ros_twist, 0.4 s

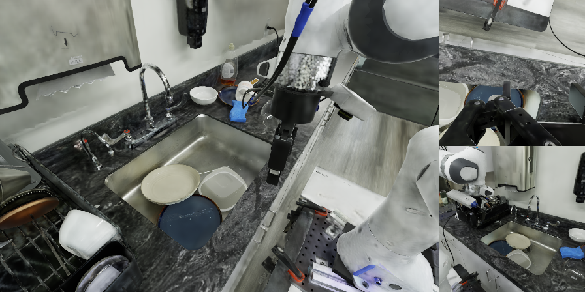R 273 146 234, -11 23 -97, -20 95 25, 68. Camera 214 455 542, 41 -64 -66, -81 -59 7

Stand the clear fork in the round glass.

twist: {linear: {x: 0.075, y: -0.001, z: -0.104}, angular: {x: -0.06, y: -0.10, z: 0.28}}
gripper: {position: 0.030}
